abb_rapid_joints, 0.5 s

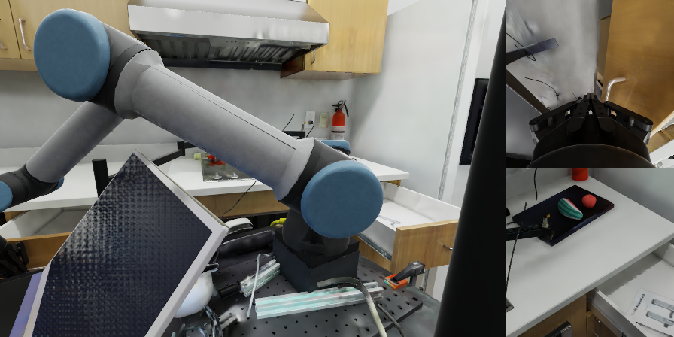R joints -32 -28 66 -114 -112 -13, 350 632 82, 19 -40 -90, 93 -21 29, 1. Camera -387 362 503, 86 -45 -24, -46 -89 0
MoveAbsJ [-32.3,-28.0,66.4,-113.8,-111.9,-13.4], vmax, fine, tool0;
g_MoveTo 1.2;

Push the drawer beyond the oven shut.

MoveAbsJ [-33.3,-27.9,65.9,-114.0,-112.2,-14.4], vmax, fine, tool0;
g_MoveTo 0.2;
